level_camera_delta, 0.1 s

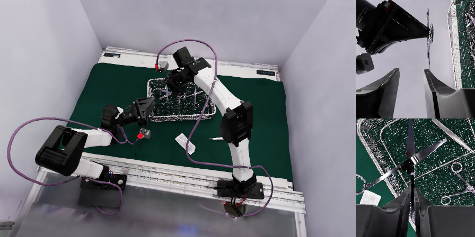R -20 754 552, -52 82 21, 40 2 91, 4. L -116 734 487, 93 0 37, 0 100 1, 33. Camera 932, 0 88 48, 100 0 0

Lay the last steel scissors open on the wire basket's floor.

R511544523501508501496 L485509499497498500501
